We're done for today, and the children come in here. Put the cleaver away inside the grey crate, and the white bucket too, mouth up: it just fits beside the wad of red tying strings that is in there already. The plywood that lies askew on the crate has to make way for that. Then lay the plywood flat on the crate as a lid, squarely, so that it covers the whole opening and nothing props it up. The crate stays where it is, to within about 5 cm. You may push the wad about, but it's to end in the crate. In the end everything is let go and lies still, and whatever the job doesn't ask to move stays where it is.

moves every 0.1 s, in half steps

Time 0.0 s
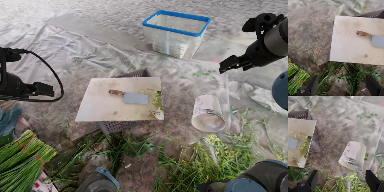C550 R578590354494587549599500513088 L403593332496587548600499509088

R485506505498496500465 L497510508499502494461
R469512513498492498465 L491518515500502490461
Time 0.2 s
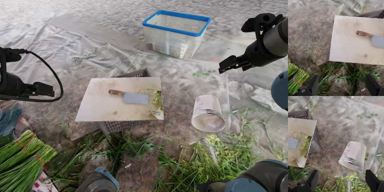C550 R577591354494587549599500514080 L402594332498588548600498509078

R432528527497480495466 L484538532498504477462
R410538537495474495482 L478548543497506471479
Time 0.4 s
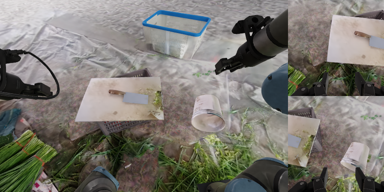C550 R570593357492588547598498520055 L401597335505588548599491507051

R384550547493466495500 L469570560495508459495
R373552551493464493500 L464578567496508455500
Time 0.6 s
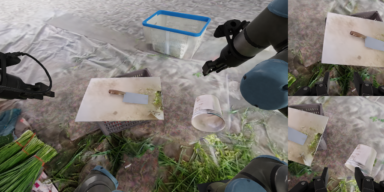C550 R560598361489589544595497530053 L398604341518587546597478505049

R365554553493462493500 L461586574495510448500
R367556554491462492500 L461586574495510448500
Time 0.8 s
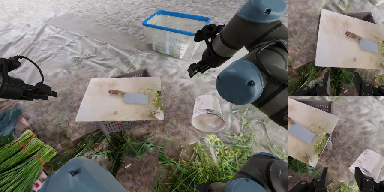C550 R548603366486590540591495542053 L395612347533584544593462502049

R367554554491462492500 L460586576495510448500
R367554554493462493500 L461586574495510448500
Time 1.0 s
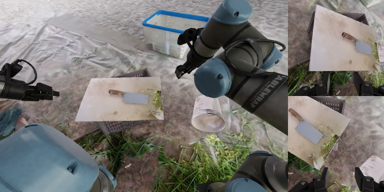C550 R535608371484592536585495553053 L391620354548578541585447500049

R365552553493462493500 L461586574495510448500
R367554554493462493500 L459586574493510448500
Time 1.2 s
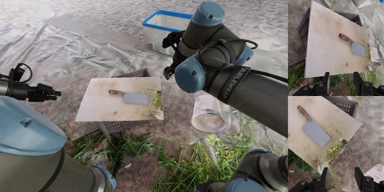C550 R523613376482593532578494563053 L387627361562569538575434499049

R366554556491462492500 L458586576493510448500
R367556554491462492500 L460586576495512448500
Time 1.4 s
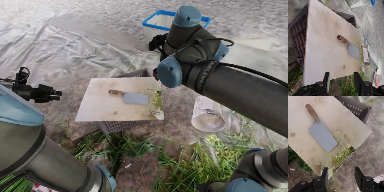C550 R511618381481594527569494572053 L383635368573559534563422498049

R367554554491462492500 L460588576495510448500
R367554554493462493500 L460588576495510448500
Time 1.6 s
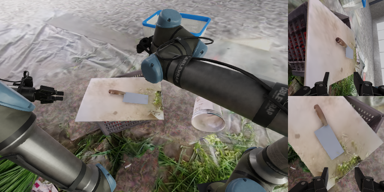C550 R499623386480596522560494580053 L380643375583546530549413497049

R367554554493462493500 L458588576495510446500
R367556552493462493500 L461586574495510446500
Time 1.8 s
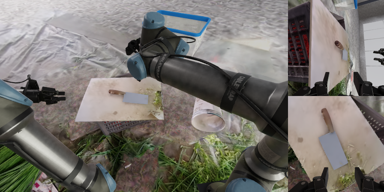C550 R487628391480596517550495587053 L376651382591532527534406497049

R367556552491462492500 L464588575495510448500
R367558554491462492500 L469592574494510452500
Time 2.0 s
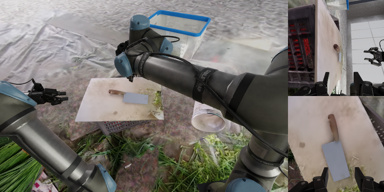C550 R475633396480597512539496592053 L372659389596517524518402498049

R373562551491464492500 L487588563495508460500
R378566548493464493500 L503582551495506469500
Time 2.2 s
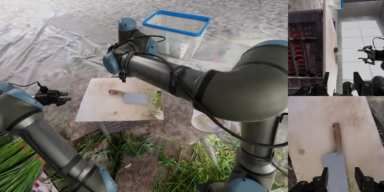C550 R463639401482598507528498596053 L371667394598505521505400500049

R415576534495476495500 L529570532497504483500
R443580522496484497500 L539564521499502492500
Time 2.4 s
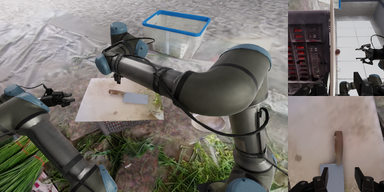C550 R455646404483598504520499598053 L374673397598500520500400500049

R478570508 L539544509
R489558502 L529534507
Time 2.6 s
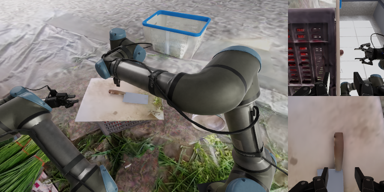C550 R454652405483598504518500598053 L377677398598500520500400500049

R498532500 L516518503
R500516500 L508508501
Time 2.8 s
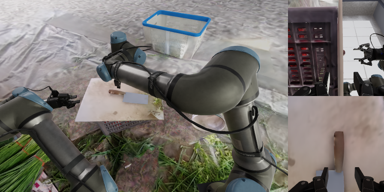C550 R454655404483598504518500598053 L378678398598500520500400500049

hold
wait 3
R500518498 L511498504
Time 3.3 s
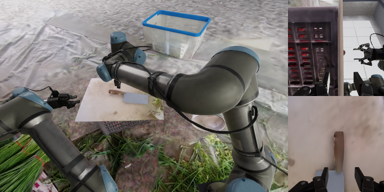C550 R454655404483598504518500598053 L379678398598500520500400500049

R500534498 L523496506
R501558496 L541492511
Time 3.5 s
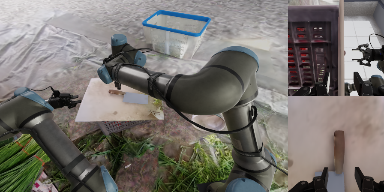C550 R454659404483598504518500598053 L381678399598499520499400500049

R501570496 L547488512
R501572496 L551490513
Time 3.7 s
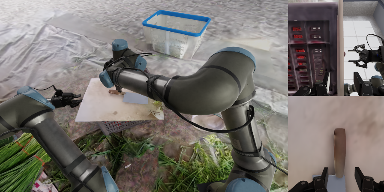C550 R454665404483598504518500598053 L386678400598499520499400500049

R500568498 L547494510
R498556500 L541496509
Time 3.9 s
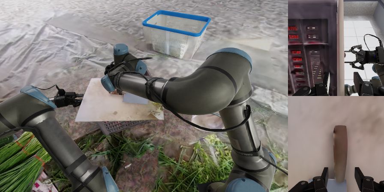C550 R454671404483598504518500598053 L390677401598499520499400500049

R498550500 L535496508
R498528500500498500460 L519496505500500502460
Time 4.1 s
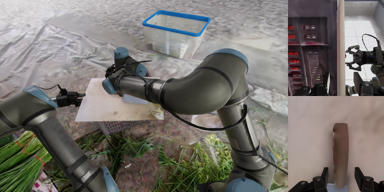C550 R454675404483598504518500598053 L393677401598500520499400501048

R500512498500498500460 L508496501500500502460
R500500498500498500460 L500496500502500500460
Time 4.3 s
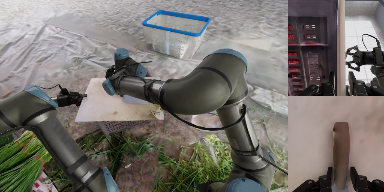C550 R454676404483598503517500598030 L394677401598500520500400501022

R500500498500500500463 L500496500502500500471
R500500500500500500479 L498496500500500500486
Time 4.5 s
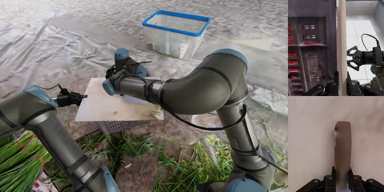C550 R454676404482598503517500599022 L394677401598500520500400500014

R500500500500500500479 L498498500500500500487
R500500500500500500479 L498496500500500500487
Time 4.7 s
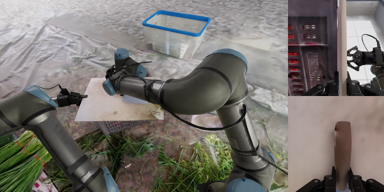C550 R454676404483598503517500599022 L394677401598500520500400500014

L500496500
hold
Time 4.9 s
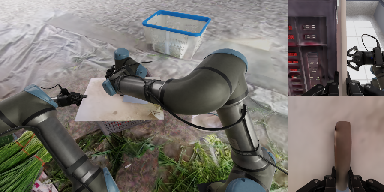C550 R454676404482598503517500599022 L394677401598500520500400501014

hold
hold
R500482500
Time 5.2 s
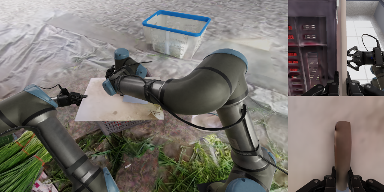C550 R454676404483598503517500599022 L394677401598500520500400500014

R500464500
R500422500
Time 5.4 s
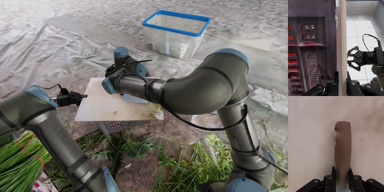C550 R454672404483598503517500599022 L394677401598500520500400500014

R498392502
R484386507502514500490 L483502493500498500490
